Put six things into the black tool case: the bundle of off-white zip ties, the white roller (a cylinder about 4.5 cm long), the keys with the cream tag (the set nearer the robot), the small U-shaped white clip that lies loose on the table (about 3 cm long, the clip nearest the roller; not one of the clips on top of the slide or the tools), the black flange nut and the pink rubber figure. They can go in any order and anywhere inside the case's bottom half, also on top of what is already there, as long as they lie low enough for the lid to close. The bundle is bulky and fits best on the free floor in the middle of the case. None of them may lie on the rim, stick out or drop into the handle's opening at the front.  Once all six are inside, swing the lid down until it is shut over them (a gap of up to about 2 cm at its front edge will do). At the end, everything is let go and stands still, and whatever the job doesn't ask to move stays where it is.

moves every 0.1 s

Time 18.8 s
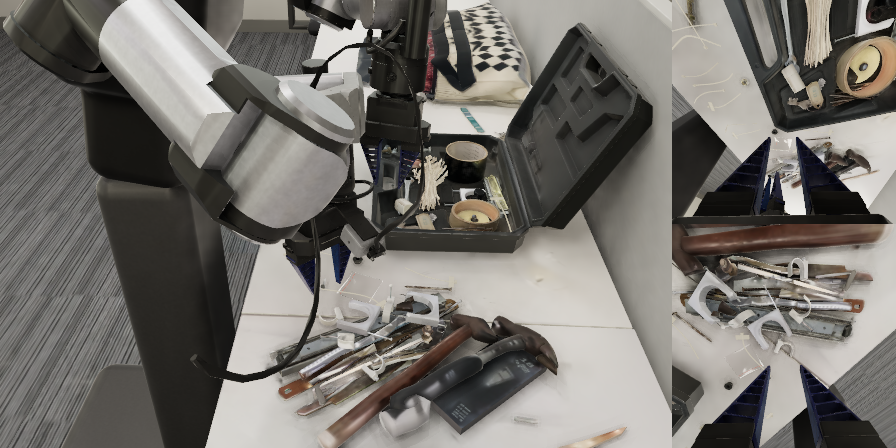C535 R490661433508599489420500439044e482574375 L513648482494599487594501466038e495585554

L459506444493510502500
L470522459495506501500
L478536473497504501500
L488534490
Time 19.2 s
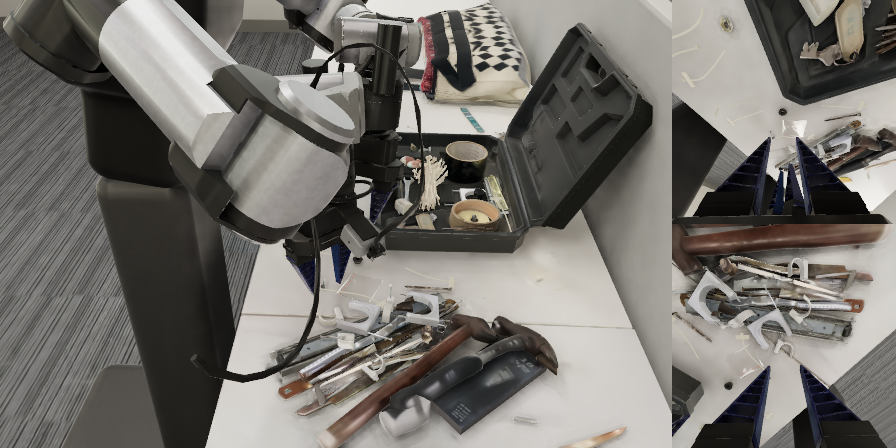C535 R490661434508599489420500439044e482574375 L502657467492598481591500459038e493592546

L495524497
L500512500
L498505499
hold
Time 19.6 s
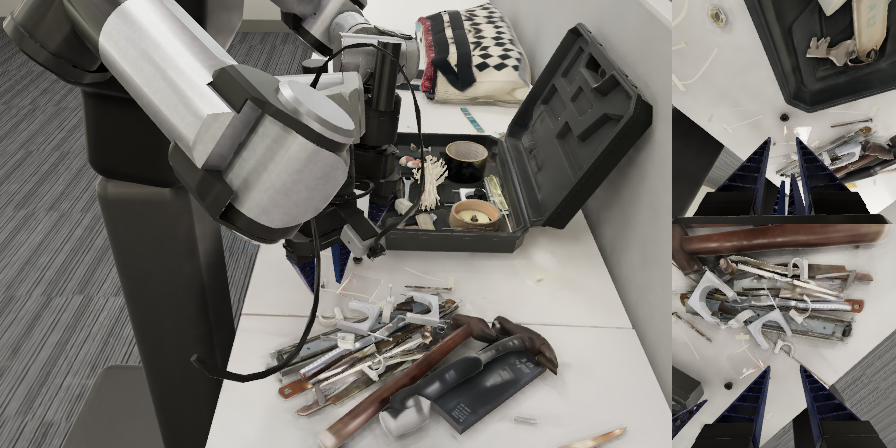C535 R490661433508599489420500439044e482574375 L502661467491598481591500459038e492594545

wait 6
R501507500 L500507500
R501514500 L501514499
R499523499 L500523500
R499529499 L500528500
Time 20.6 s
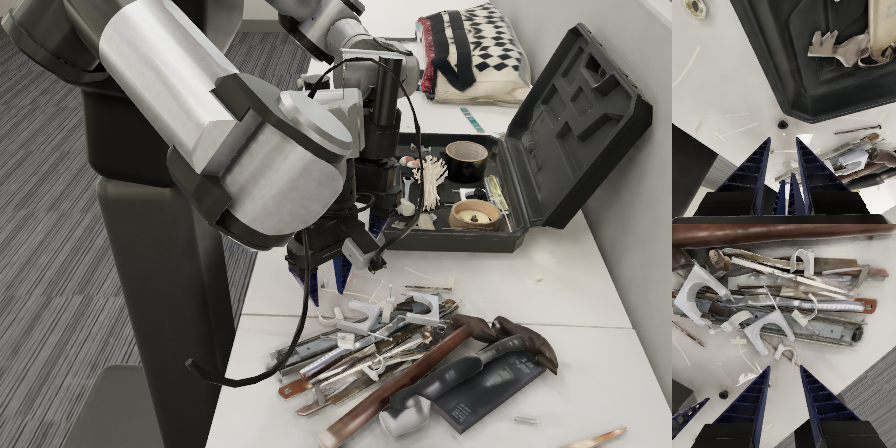C535 R491668433509599489420500439044e481577376 L502668466492598481591499458038e491596544

R499523499 L499522501
R499514500 L500513501
R500507500 L501506500
R499504500 L500504500
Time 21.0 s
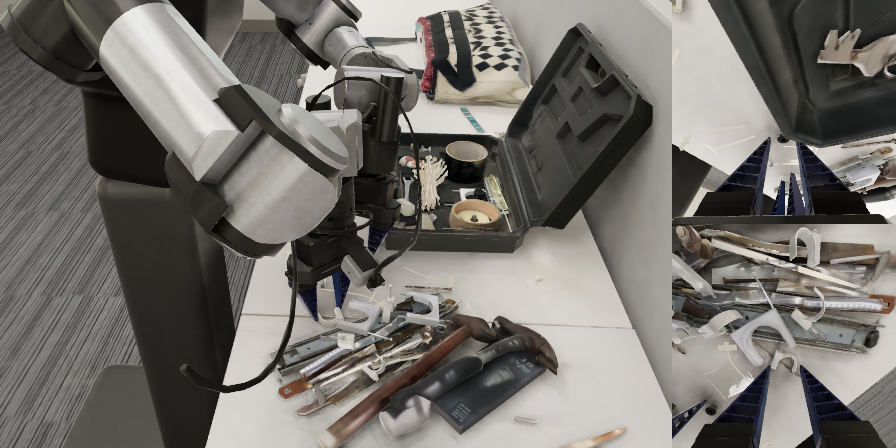C535 R491673433508599489420500440044e480580377 L502673466491598481591500459038e489598543

R500501500500499500460 L500501500500500500462
R500500501500499500460 L499501500500500500462
R500500501500500500466 L500500500500500500477
R500500501500500500466 L500500500500500500486
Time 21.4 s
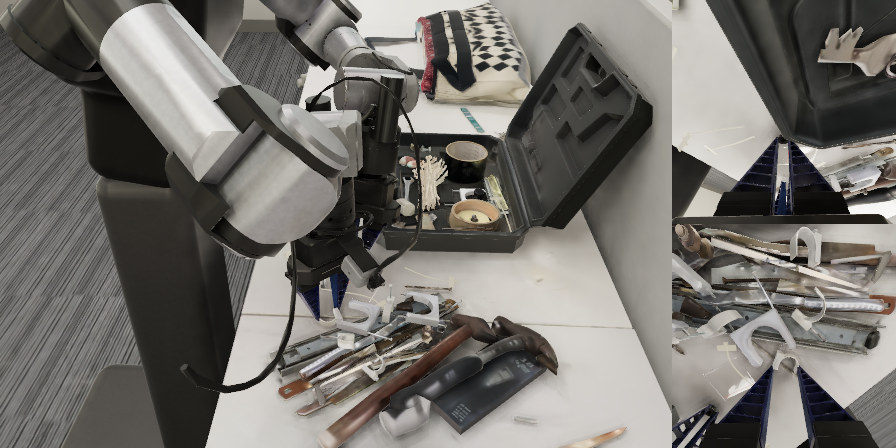C535 R491673433508599489421500439035e480580377 L502674466491598481591500459015e489598543

R501500501500500500466 L500500500500500500486
L500500500500500500486
R499498504e498504501 L500498500
R498496508e499505504 L500496500
R497495510 L500494500
R498494510 L501493500
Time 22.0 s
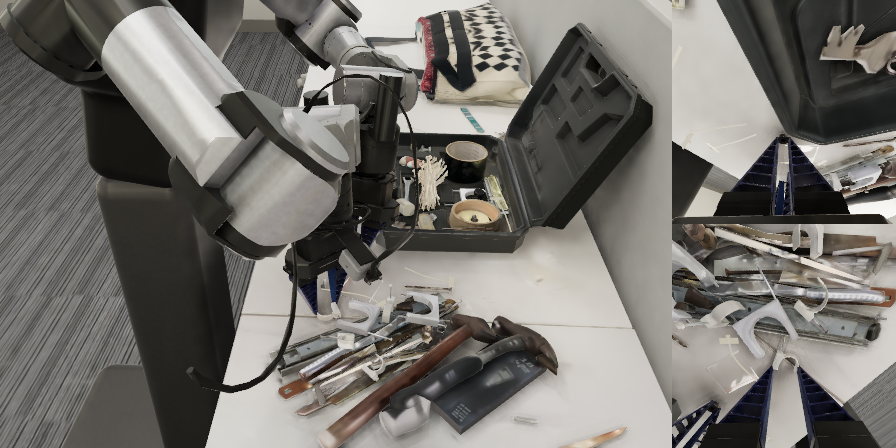C535 R490672436508599488420499439035e481581379 L501673466491598481591500458015e489597543

R499480507 L502479500
R500465505 L502465500
R503463503 L503462499e505494502
R503466503 L502466499e505495501
